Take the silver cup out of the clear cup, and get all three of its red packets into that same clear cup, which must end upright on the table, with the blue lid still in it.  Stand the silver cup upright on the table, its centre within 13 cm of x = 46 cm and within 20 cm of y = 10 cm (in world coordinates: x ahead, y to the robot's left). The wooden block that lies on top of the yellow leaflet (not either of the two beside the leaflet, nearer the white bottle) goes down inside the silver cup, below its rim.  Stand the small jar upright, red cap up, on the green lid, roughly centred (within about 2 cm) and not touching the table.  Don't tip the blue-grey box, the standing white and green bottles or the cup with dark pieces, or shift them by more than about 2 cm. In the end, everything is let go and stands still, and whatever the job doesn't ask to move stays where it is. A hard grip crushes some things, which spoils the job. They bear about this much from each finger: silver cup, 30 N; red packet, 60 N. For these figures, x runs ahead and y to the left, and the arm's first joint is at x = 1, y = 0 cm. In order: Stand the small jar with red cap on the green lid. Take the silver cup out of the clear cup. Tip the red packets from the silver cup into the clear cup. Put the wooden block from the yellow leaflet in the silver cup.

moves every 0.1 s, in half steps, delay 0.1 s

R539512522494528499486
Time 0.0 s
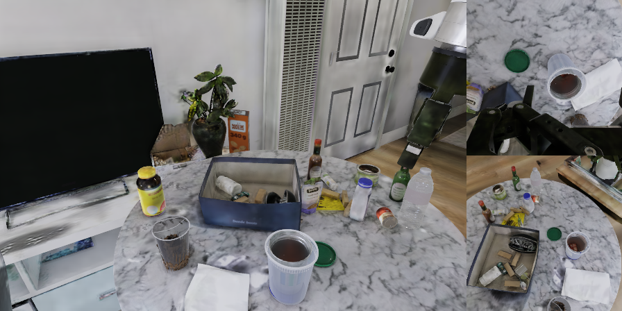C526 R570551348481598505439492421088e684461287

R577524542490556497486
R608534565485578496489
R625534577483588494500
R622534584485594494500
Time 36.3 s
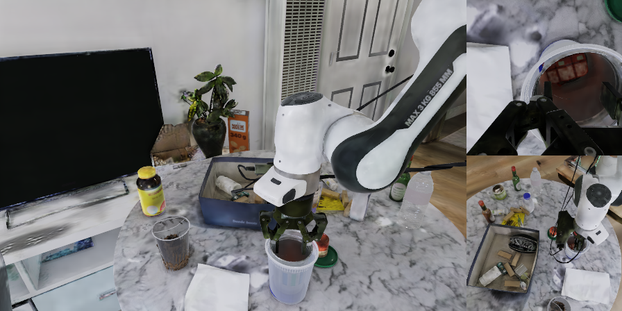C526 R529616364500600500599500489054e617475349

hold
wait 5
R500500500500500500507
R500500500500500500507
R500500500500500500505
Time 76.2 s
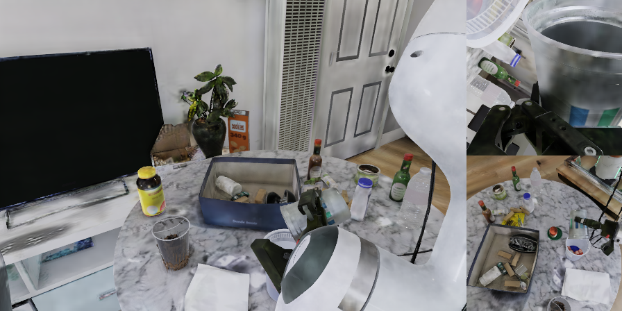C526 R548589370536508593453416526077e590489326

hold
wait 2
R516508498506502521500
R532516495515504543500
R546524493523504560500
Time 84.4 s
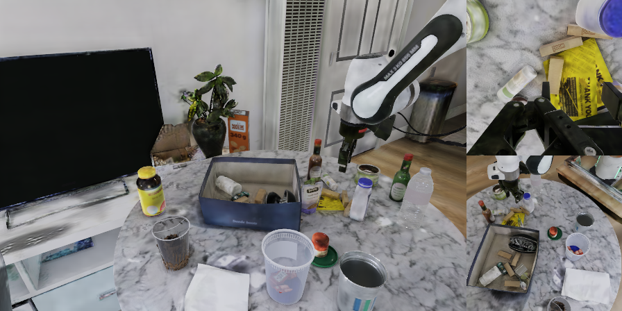C526 R589611448503599510443510418058e631474358

R476576537481526506500
R478542522487514505500
R479520512490508505500
R484510504492506505500
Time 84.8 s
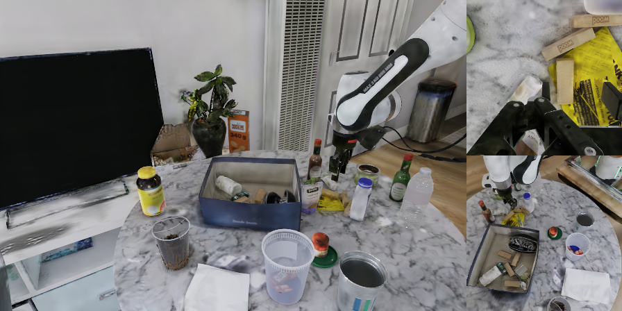C526 R588622454501600503433503426058e629485368

R488508501492504503500
R490510499492504503500
R492512501
R494512501
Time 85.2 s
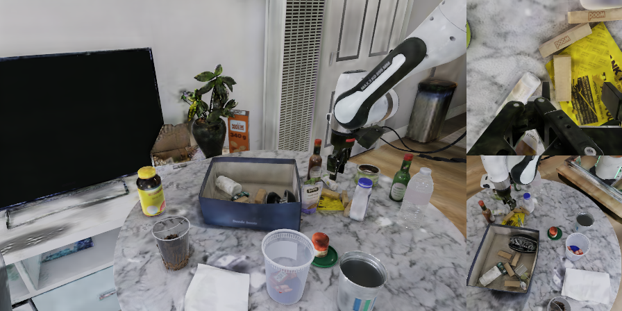C526 R587622454501600501432501427058e629486369

R498508500
R500504500
hold
hold
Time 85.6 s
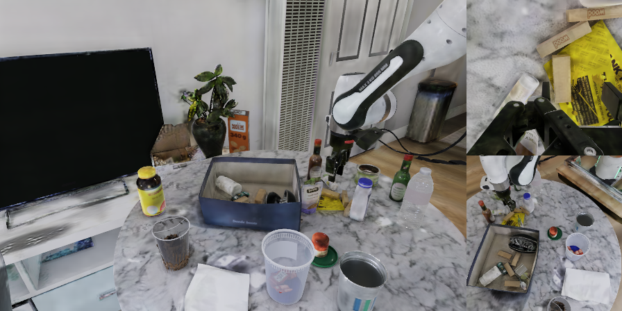C526 R586624454500600499431499427059e629488370

hold
hold
hold
hold
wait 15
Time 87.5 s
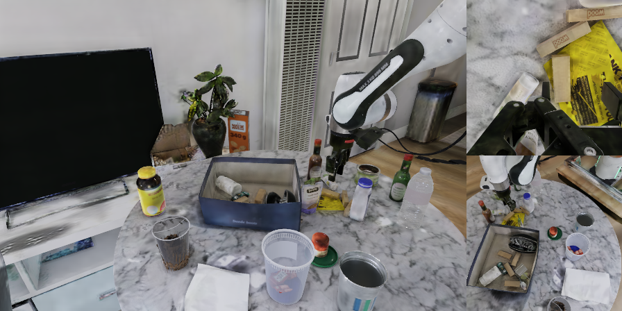C526 R587624454500600499432499427059e630487370

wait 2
R502508502507488513492
R506516503513478525492
R509524505518470536494
R515526504521466542500
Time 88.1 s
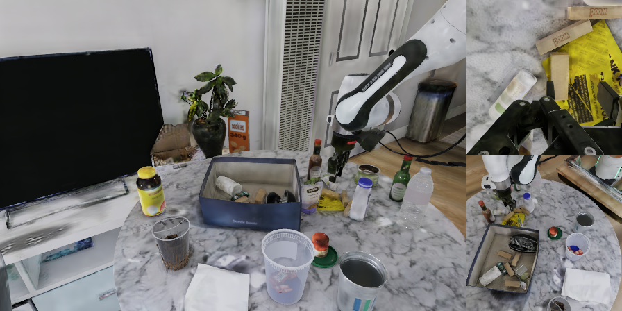C526 R587625454491600502439496421050e634487371

R515530504520468540500
R509532505520470536500
R499546508515480529500
R489556511512488521500
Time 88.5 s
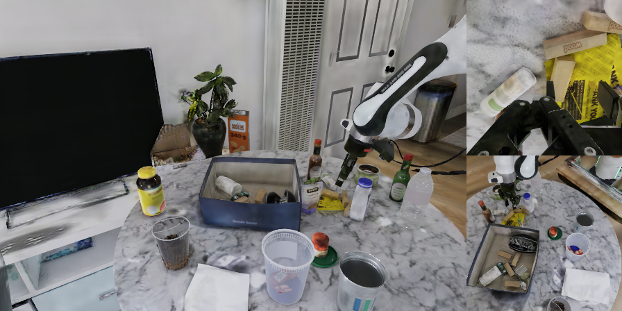C526 R590628453474596506452493412050e645487375

R483562514510494515500
R479564514507498509500
R480558516507500507500
R482550522507502505500
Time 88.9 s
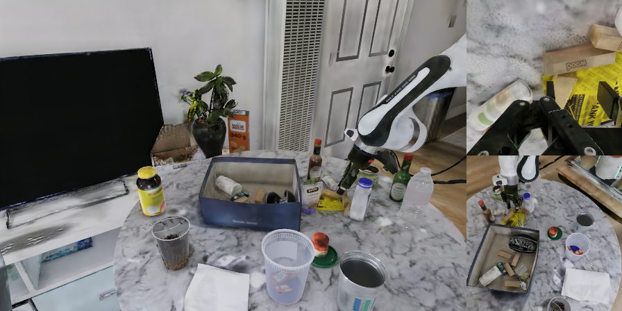C526 R591636451469595507457493410050e651492379

R485538526507502505500
R488536521504502504500
R490534519
R492534517
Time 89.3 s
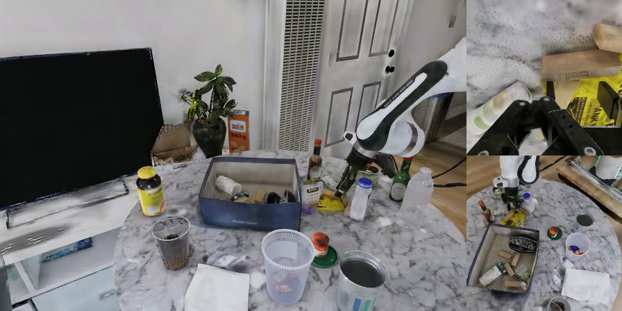C526 R590638452468594508457493410050e651495380

R494534517
R496534517
R496534515
R498534514
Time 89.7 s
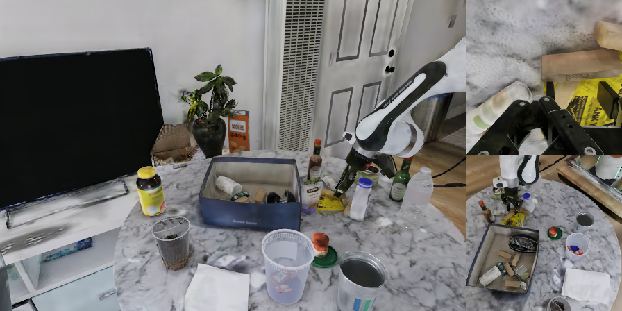C526 R589638452468594508457493410050e651495380

R498532514
R498530516
R496520519
R496508519
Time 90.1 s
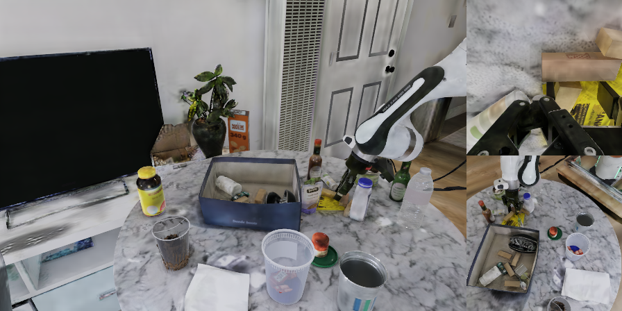C526 R589642453467594509457493410050e651498382

R495498513
R497494506
R498492502
R500494498
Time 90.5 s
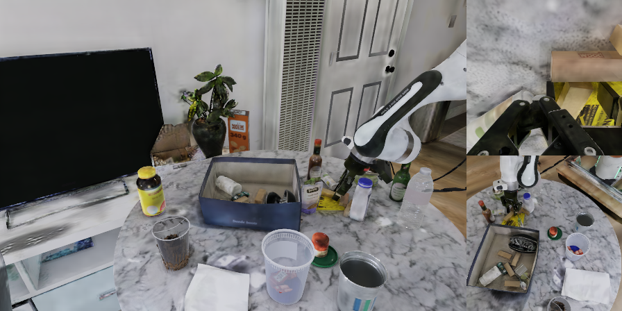C526 R589643455467594510457494410050e651500383

R499496494
R499496494
R501496494
R502496496
R504496496
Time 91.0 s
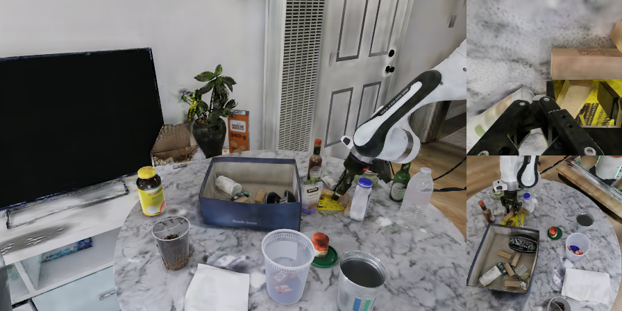C526 R589643455467594510457494410050e651500382

R504496496
R504496496
R504496496
R504496496
R504496496
R502498496
hold
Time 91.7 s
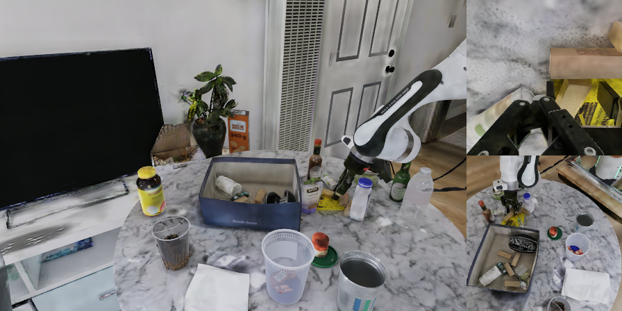C526 R589642454467594510457494410050e651499382

hold
hold
hold
hold
R500500502500500500460
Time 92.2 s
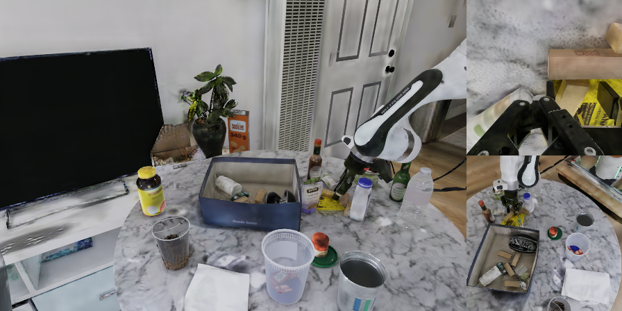C526 R589642454467594510456494410050e651499382

R500500502500500500460
R500500502500500500460
R500500502500500500462
R500500502500500500471
